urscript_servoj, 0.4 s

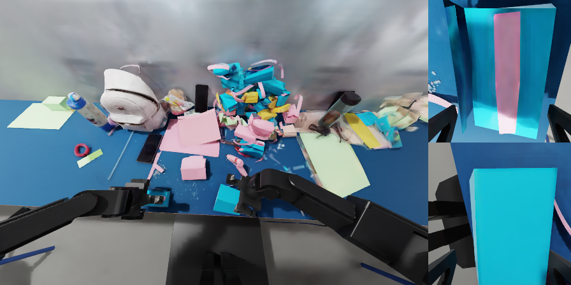R joints -7 35 54 -108 -43 19 69, 286 -70 51, -17 42 -89, 91 -27 -31, 84. L joints -1 -62 -51 114 6 -29 -51, 294 293 38, 19 -1 -98, -98 2 -19, 84. Torso joints 38. Base. Camera 218 26 602, 50 0 -87, 1 -100 0
servoj([-0.1308, 0.6122, 0.9506, -1.8928, -0.7484, 0.3403, 1.1972]) # right
rq_move(41) # right
servoj([-0.0240, -1.0841, -0.8879, 1.9942, 0.0996, -0.5011, -0.8834]) # left
rq_move(42) # left
set_torso([0.038])
set_base([0.000, 0.000, 0.0000])

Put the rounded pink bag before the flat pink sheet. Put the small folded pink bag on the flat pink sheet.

servoj([-0.1925, 0.7043, 0.8771, -2.0529, -0.9162, 0.3034, 1.3233]) # right
rq_move(38) # right
servoj([-0.0237, -1.1581, -0.8558, 2.1142, 0.2289, -0.5031, -0.9688]) # left
rq_move(34) # left
set_base([0.000, 0.000, 0.0002])
